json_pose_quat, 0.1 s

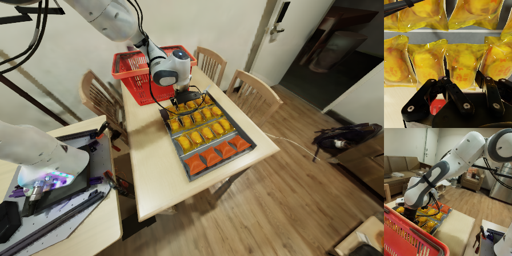R 603 139 45, 2 21 -98, -100 6 0, 52. Camera 385 -421 575, 29 53 -80, 88 -48 -1
{"arm": {"position": [0.603, 0.139, 0.045], "rotation": [0.079, -0.681, 0.724, 0.073], "gripper": 0.052}}

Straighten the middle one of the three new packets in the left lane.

{"arm": {"position": [0.600, 0.140, 0.033], "rotation": [0.075, -0.684, 0.722, 0.073]}}
